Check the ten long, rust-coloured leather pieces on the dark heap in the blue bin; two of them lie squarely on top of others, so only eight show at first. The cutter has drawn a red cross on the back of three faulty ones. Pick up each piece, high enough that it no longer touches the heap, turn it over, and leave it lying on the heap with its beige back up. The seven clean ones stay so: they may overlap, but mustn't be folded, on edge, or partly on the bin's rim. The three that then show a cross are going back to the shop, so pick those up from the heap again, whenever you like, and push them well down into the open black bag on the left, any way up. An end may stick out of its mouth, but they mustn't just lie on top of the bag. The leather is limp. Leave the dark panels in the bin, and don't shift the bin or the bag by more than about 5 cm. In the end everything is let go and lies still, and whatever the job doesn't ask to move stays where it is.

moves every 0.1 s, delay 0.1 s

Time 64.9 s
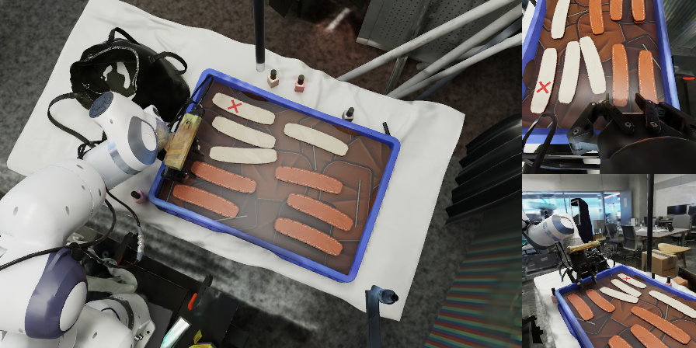C578 R456798316547587484467500406062e410662240

hold
hold
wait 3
R499506501
R498510502
R498513502
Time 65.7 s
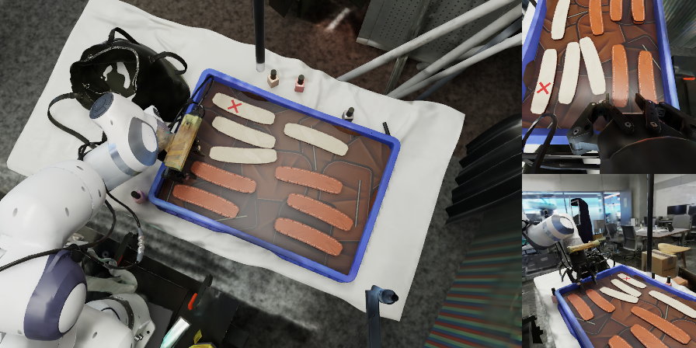C578 R456798316547587484467500406062e410662240

R498515502
R498516502
R499516503
R500516503
R500513503
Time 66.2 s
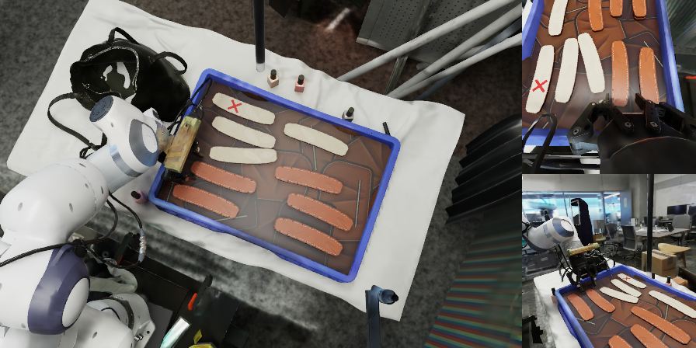C578 R455801316547587484467501406062e410662242

R501511503
R501510503
R501508504
R501507504
R501506504
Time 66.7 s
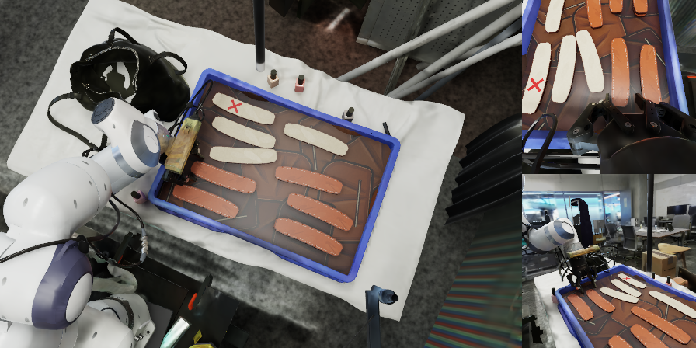C578 R455803316547587484467500406062e411663244

R501506504
R501505504
R501505504
R501504504
R501502504
R501501503
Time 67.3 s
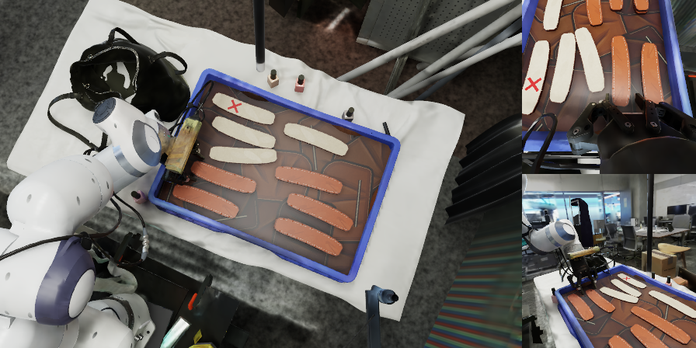C578 R455804316547587484467500406062e412663245

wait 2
R500498499
R500498498
R500498498
R500498498
R500498498
R500498498
R500498498
R500498498
R500497498
R500497498500500500463
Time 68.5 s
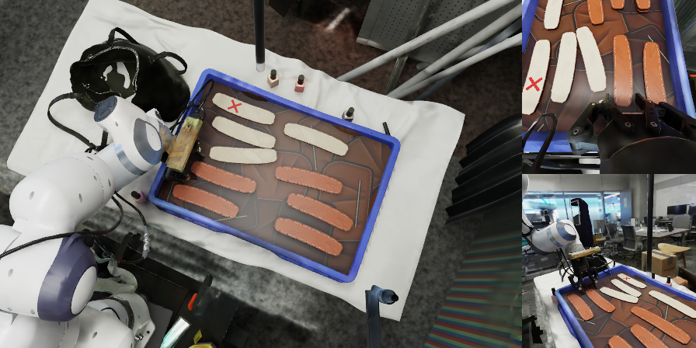C578 R455805317547587484467500406062e412664246

R500497498500500500463
R500498498500500500466
R499499497499500500476
R499500497499500500484
R499500497499500500484
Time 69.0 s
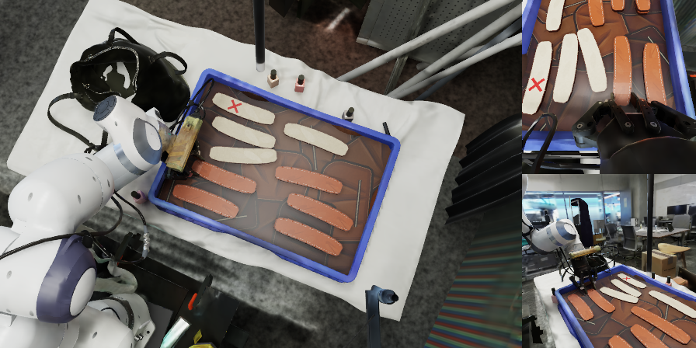C578 R455804317547587484467501406042e412664245

R499500497499500500484
R499500497
R499500497
R499500497
R499500497
R498487498500500502490
R497475499501500505490
R493455500503500509490
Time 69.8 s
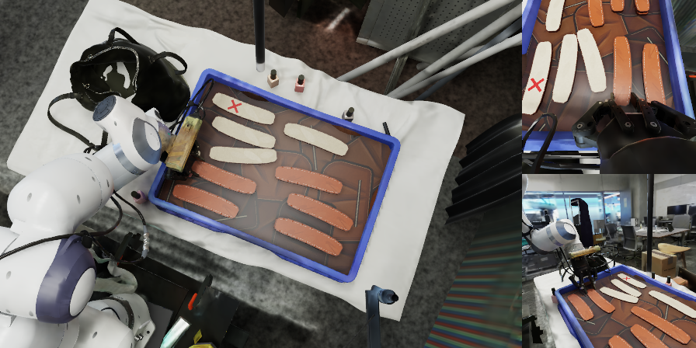C578 R455803317547587483466500406042e411663244

R490439502505499513490
R488429502506499515490
R486425502507498517490
R483425502508498518490
R481427505508498519490
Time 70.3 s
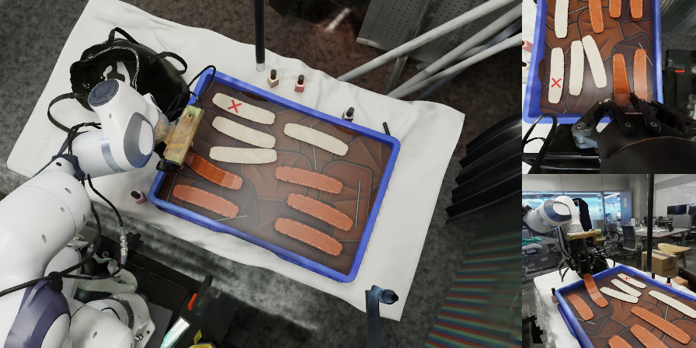C578 R451783318532594487465499406042e405659229

R480436510508499519490
R481444516507500518490
R485457518506501515490
R488467520505501513490
R492478518504500510490
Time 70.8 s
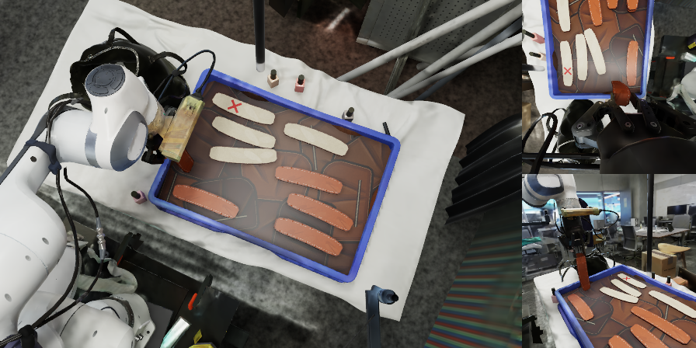C578 R445761320512599496464500407042e401658215

R495485516503500508490
R498490513502500505490
R499494511501499504490
R500496510501499503490
R500497510
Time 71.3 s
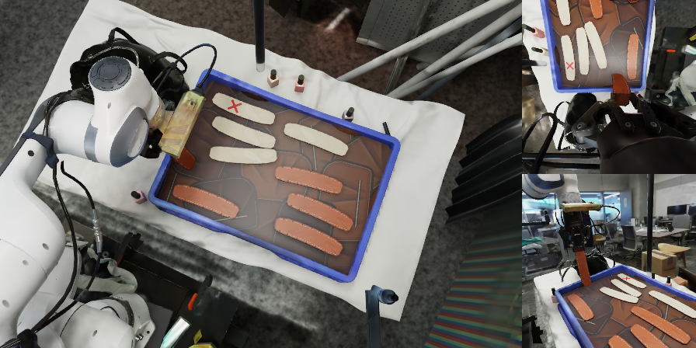C578 R442757322506600498463500407042e402658214

R501497510
R501497509
R502497509
R502499507
R502501505
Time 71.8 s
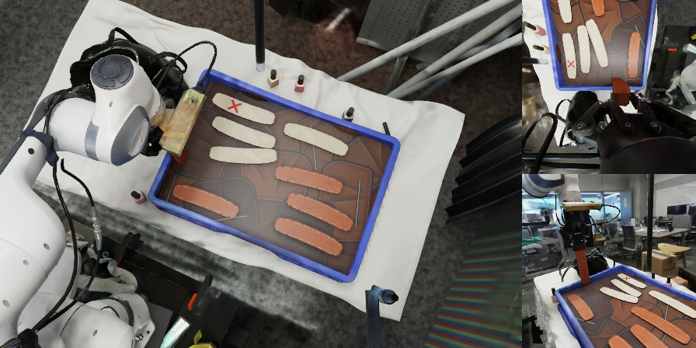C578 R442756323504600499464501407042e402658214

R501502503
hold
hold
hold
R500498498
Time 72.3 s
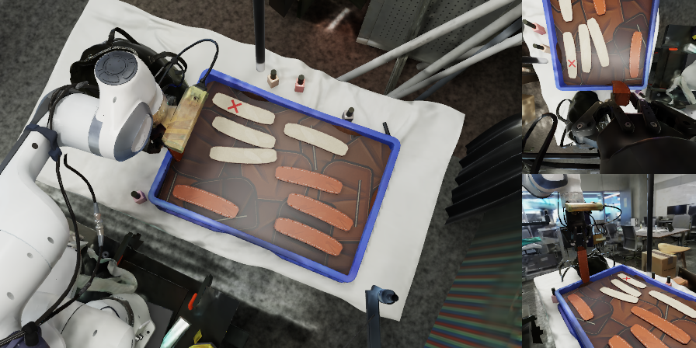C578 R443757325503600498464500407042e403658216

R500499498
R500499498
R500499498
R499499498
R499499498
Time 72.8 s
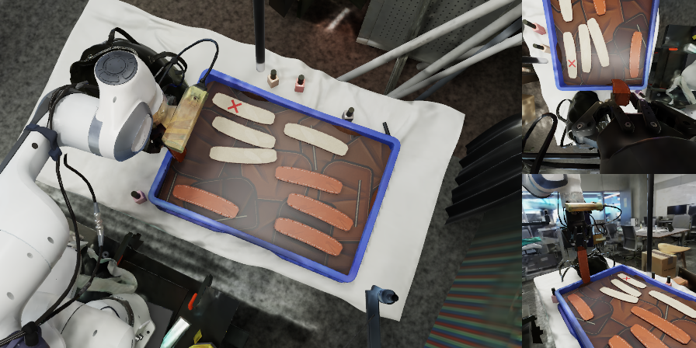C578 R443757325503600498464500407042e403658216

R499499498
R502511497502500503490
R505523496503500507490
R513535493504500510490
R521544493506500511490
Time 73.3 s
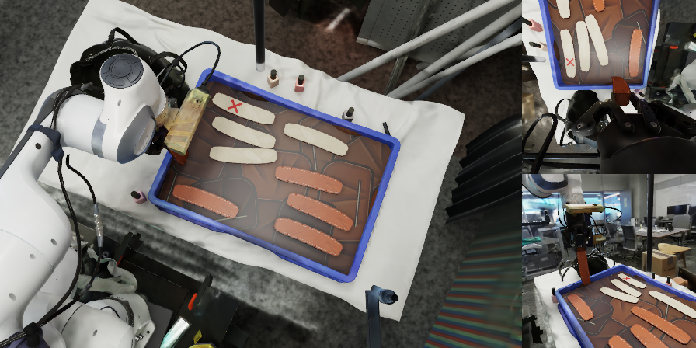C578 R443758324499600499464499407042e403658217

R524546494506500511490
R530544493505500510490
R534541491505500509490
R536536491505500509490
R539534490505501509490
